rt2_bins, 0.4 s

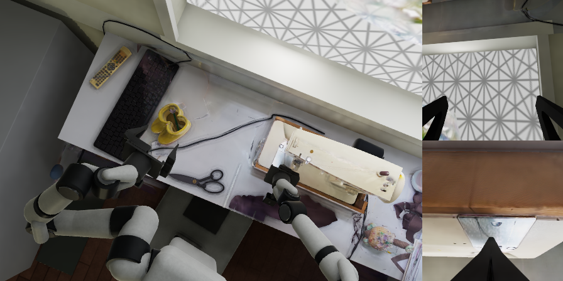R 418 -116 96, 52 5 -85, -13 99 -2, 0. L 275 245 449, 78 -1 -62, 1 100 0, 89. Camera 266 96 1349, 8 4 -100, 52 -85 1

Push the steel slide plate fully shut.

0 128 128 127 128 128 128 255 128 128 128 128 128 128 2
